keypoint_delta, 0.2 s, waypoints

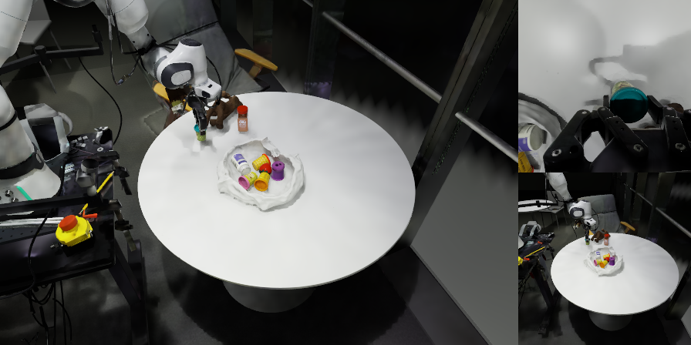R -228 828 1083, -3 100 0, -36 -1 93, 51. Camera 901, 0 70 71, 100 0 0

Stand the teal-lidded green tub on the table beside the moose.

R517524506494500537522501463
